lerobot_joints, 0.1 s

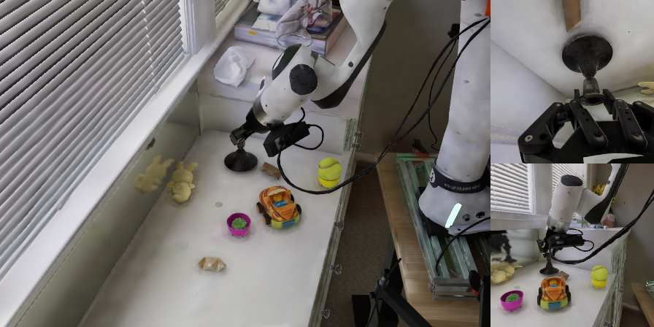R joints -26 10 12 -137 -95 161 118, 546 -136 92, 43 -42 -80, 69 72 -1, 41. Camera 477 1007 959, 4 -77 -64, -100 -5 0
{"j1.pos": -25.8, "j2.pos": 9.6, "j3.pos": 11.7, "j4.pos": -137.4, "j5.pos": -94.6, "j6.pos": 160.6, "j7.pos": 118.2, "grip.pos": 46}

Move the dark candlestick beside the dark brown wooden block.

{"j1.pos": -25.8, "j2.pos": 10.1, "j3.pos": 11.5, "j4.pos": -136.8, "j5.pos": -96.4, "j6.pos": 160.0, "j7.pos": 120.7, "grip.pos": 1}
